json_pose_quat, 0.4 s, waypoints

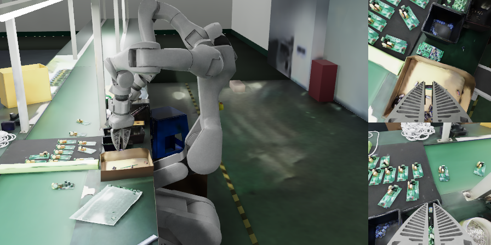R 217 -201 92, 60 -8 -80, -14 -99 0, 9. L 128 105 90, 9 -16 -98, -87 -49 0, 16. Base. Camera -54 1752 802, -5 -94 -34, -100 6 0
{"right": {"position": [0.217, -0.201, 0.092], "rotation": [0.021, 0.945, -0.067, 0.319], "gripper": 0.009}, "left": {"position": [0.128, 0.105, 0.090], "rotation": [0.046, 0.860, -0.503, 0.077], "gripper": 0.016}, "base": [0.000, 0.000, 0.000]}

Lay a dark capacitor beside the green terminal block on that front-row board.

{"right": {"gripper": 0.005}, "left": {"position": [0.258, 0.061, 0.084], "rotation": [0.041, 0.871, -0.484, 0.074], "gripper": 0.013}}
